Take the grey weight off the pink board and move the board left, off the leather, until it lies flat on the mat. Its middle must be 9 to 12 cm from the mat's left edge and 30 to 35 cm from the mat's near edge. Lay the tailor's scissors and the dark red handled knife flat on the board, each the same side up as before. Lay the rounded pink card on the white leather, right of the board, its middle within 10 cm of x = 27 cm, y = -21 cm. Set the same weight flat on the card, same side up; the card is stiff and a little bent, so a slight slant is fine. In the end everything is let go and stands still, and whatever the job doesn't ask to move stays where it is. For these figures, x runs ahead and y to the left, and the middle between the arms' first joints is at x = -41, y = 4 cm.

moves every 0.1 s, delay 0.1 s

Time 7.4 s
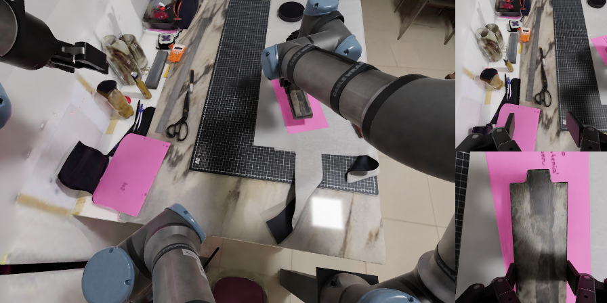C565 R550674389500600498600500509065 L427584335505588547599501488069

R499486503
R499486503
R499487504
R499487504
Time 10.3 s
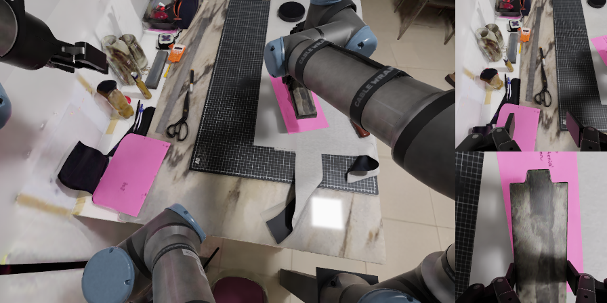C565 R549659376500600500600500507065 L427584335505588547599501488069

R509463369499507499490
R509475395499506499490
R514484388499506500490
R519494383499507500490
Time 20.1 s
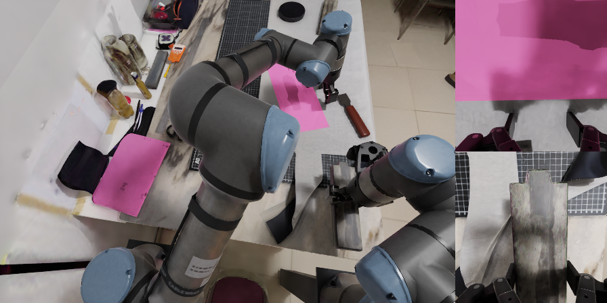C565 R568665285500600500599500486066 L580686390521598502485501599069

hold
hold
hold
hold
L500501500
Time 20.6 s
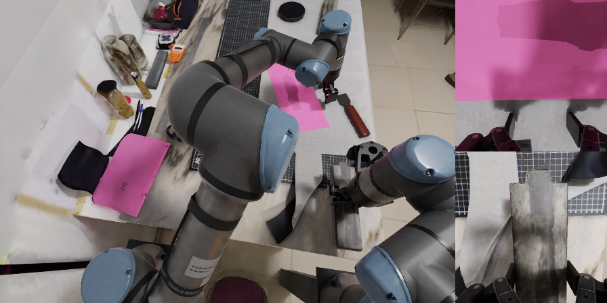C565 R568665285500600500599500486066 L579685390521598502485501599069

hold
hold
hold
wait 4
L502506500
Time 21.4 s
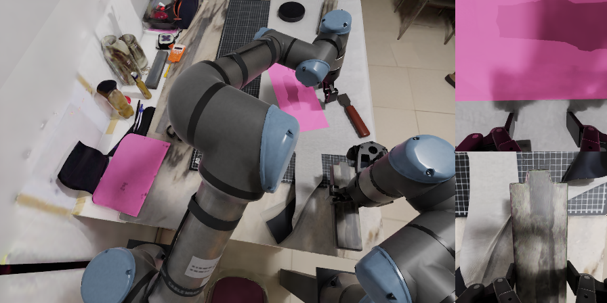C565 R568665285500600500599500486066 L579685390521598502485501599069

L502506500
L501506500
L501505500
L500504500
L499504499
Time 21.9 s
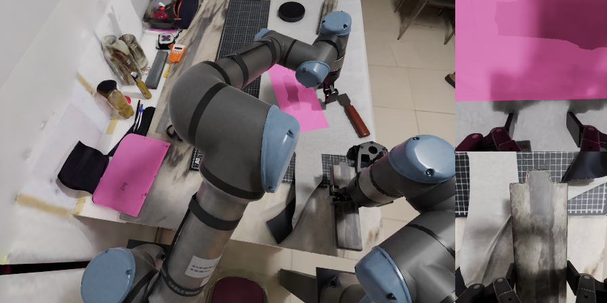C565 R568665285500600500599500486066 L580686390521598503485501599070

L498503499
L498503499
L497503499
L496502499
L495502498
L494502498
L493502498
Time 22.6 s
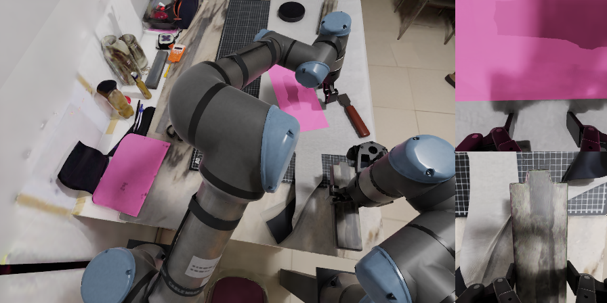C565 R568665285500600500599500486066 L580686390521598503485500599070

L492502498
L491502498
L490502498
L489502498
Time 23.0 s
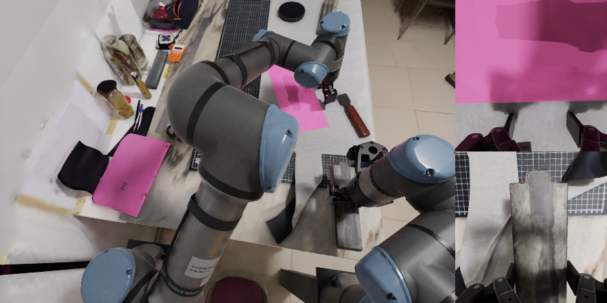C565 R568665285500600500599500486066 L579686390521598503485500599070

L488502498
L485502497499501501500
L481502496
L479502496500502501500
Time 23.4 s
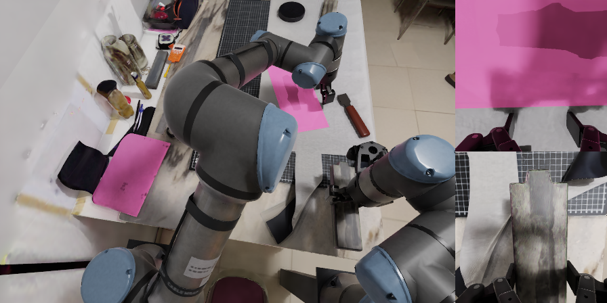C565 R568665285500600500599500486066 L577686389521598503485500599070

L478502495
L477502495500502501500
L476502495500503501500
L476502495499503501500
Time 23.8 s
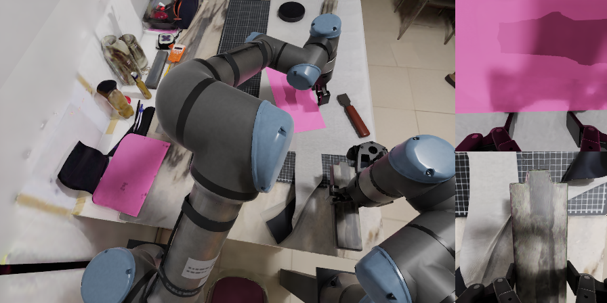C565 R568665285500600500599500486066 L572686388521598503487500599070

L476502495499503501500
L476503495
L476502495499503501500
L476502495
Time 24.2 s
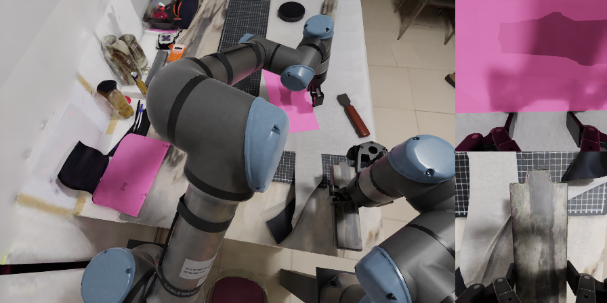C565 R568665285500600500599500486066 L568686387521598502489500599070

L477502495
L476502495500502501500
L476502495500503501500
L476502495
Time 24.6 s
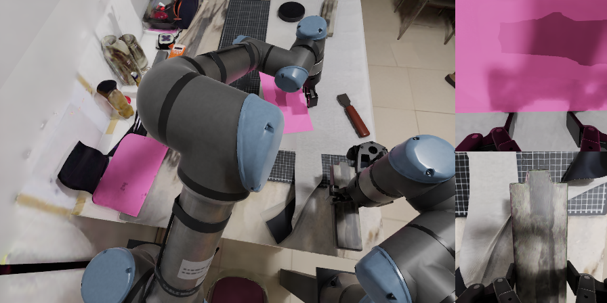C565 R568665285500600500599500486066 L563686386521598502491500600070

L476502495
L476502495499503501500
L473502495499503501500
L468502494499503501500
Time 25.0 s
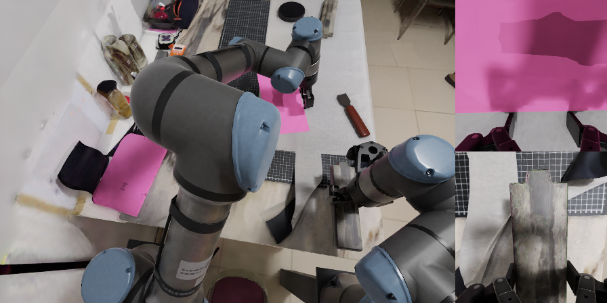C565 R568665285500600500599500486066 L560686385521598501493500600070

L469502495499503500500
L472503495
L474502496499503500500
L475502496
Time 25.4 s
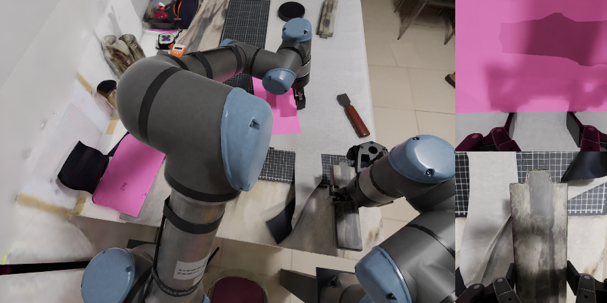C565 R568665285500600500599500486066 L553686384521598501496500600070

L476502496499503501500
L475502496
L475502496500503501500
L475502496
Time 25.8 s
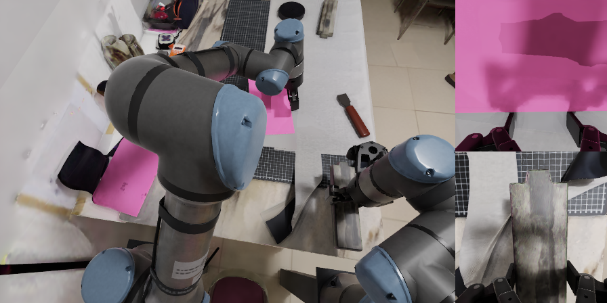C565 R568665285500600500599500486066 L548686383521598500498500600070

L476502496500503501500
L476502497
L475502497499503501500
L475502497
